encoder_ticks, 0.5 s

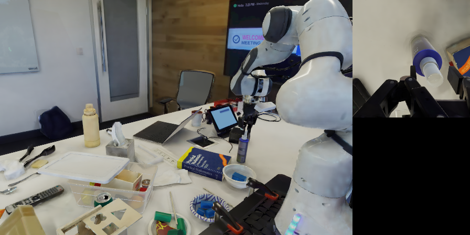R joints -48 45 1 -95 0 140 -42, 490 468 184, -2 0 -100, -99 10 2, 49. Camera -559 -98 652, 64 69 -33, 74 -67 3
1506,2562,2060,966,2046,3645,1572,49

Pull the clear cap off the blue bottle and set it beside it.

1514,2566,2053,965,2044,3658,1579,0
